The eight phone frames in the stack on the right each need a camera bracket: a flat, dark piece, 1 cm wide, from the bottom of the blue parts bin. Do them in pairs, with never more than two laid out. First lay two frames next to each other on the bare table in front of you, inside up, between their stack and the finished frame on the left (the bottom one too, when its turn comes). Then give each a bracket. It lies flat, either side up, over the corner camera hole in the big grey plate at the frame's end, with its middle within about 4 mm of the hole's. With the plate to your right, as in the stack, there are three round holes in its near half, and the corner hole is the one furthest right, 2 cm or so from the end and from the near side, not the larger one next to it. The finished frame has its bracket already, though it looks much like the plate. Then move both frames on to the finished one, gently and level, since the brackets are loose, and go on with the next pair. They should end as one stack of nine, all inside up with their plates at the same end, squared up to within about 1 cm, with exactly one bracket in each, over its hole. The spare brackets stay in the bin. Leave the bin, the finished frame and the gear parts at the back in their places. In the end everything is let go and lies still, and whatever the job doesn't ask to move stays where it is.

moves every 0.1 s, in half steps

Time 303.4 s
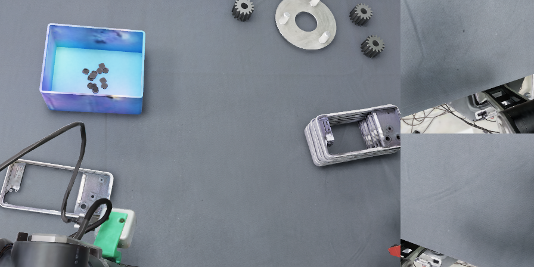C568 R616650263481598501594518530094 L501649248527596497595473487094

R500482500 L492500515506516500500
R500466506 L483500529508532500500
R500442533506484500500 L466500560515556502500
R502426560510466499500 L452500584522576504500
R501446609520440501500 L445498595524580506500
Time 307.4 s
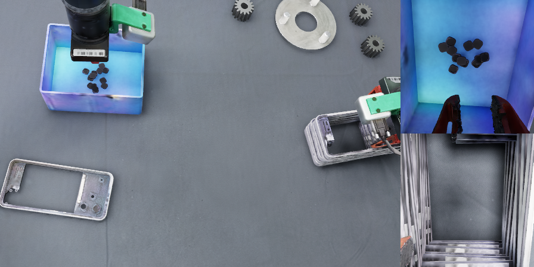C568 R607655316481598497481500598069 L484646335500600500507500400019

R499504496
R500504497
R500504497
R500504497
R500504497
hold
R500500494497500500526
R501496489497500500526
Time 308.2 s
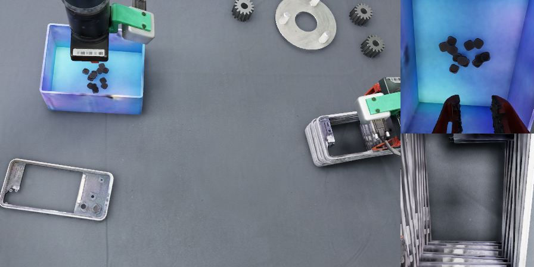C568 R607655316482598497482499598085 L483646335500600500507500400019

R501496489497500500515
R500496494
hold
hold
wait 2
R501490499 L496512504500514500505
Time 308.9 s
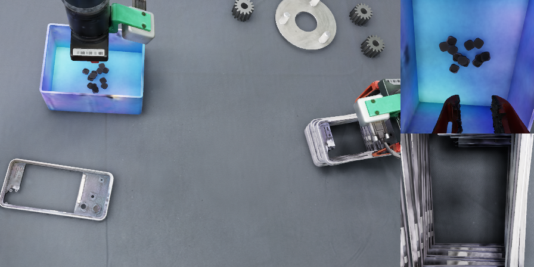C568 R607655315481598496481500598093 L483646336500600501505501400019

R500484500 L490526507500528500505
R504468502 L485554511499552501500
R507454502 L485578511497574500500
R520444501 L485586511496576498500
R531444499 L484582509497570500500
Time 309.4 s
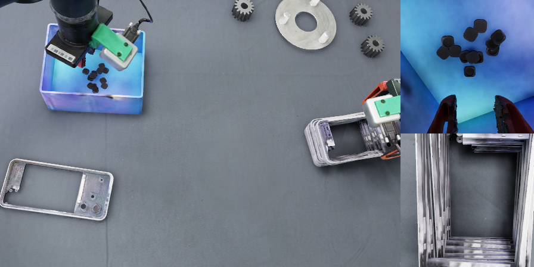C568 R608649312481598494481502598093 L478659340499600501450500414023

R534454499 L490560507499548499500
R530464500 L499542501499528499500
R517478504 L504522499499512499500
R508488506 L506512497
R504492507 L507508496
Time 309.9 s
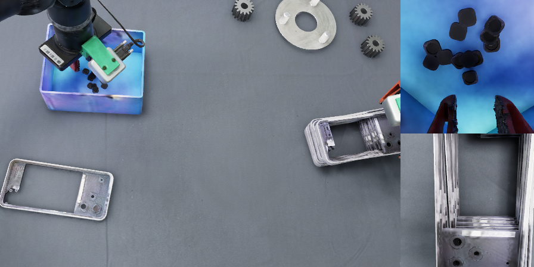C568 R612644311481598495482502598093 L476665341499600500435500424023

R503492506 L506508497
R503492506 L506508497
R503494506 L507506496
R503496503 L504506496
R501498501 L503502497
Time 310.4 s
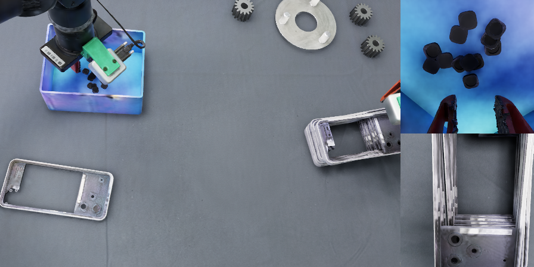C568 R612644311481598495482501598093 L476666341499600500435500424023

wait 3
L503504500
L503508500
L504510499
L501508499
L500508500
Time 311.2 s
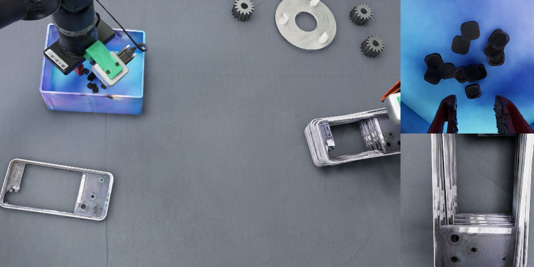C568 R612643312481598495482501598093 L477667340500600500434500425023

L500510500
L500510500
L500510500
L500510500
L500510500
